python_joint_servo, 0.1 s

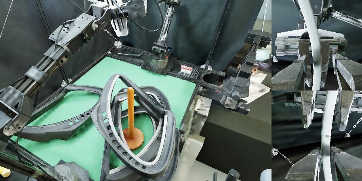R joints -4 -28 7 13 22 -90, 16 -48 533, -2 100 -4, 20 4 98, 11. L joints -4 -11 -9 5 21 67, -26 -36 541, -5 -100 -4, -30 6 -95, 33. Camera -335 523 723, 34 -65 -68, -89 -47 1
right.servo_j([-0.077, -0.481, 0.121, 0.230, 0.378, -1.569])
right.gripper.move(0.011)
left.servo_j([-0.071, -0.185, -0.150, 0.084, 0.367, 1.175])
left.gripper.move(0.033)

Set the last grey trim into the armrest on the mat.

right.gripper.move(0.000)
left.servo_j([-0.068, -0.180, -0.158, 0.072, 0.363, 1.187])
left.gripper.move(0.028)
